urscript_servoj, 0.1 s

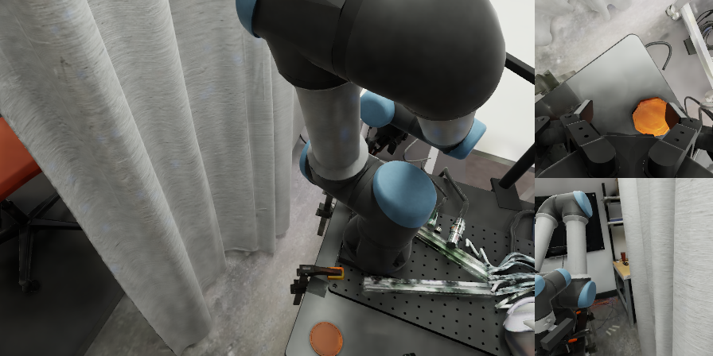R joints -291 -111 157 -135 -91 -75, 45 -249 65, -1 2 -100, -59 -81 -1, 81. Camera 96 429 734, 24 -58 -78, -92 -38 0
servoj([-5.0785, -1.9455, 2.7408, -2.3560, -1.5838, -1.3098])
rq_move(13)

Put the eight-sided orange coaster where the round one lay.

servoj([-5.2421, -1.9348, 2.7335, -2.3623, -1.5906, -1.3856])
rq_move(12)
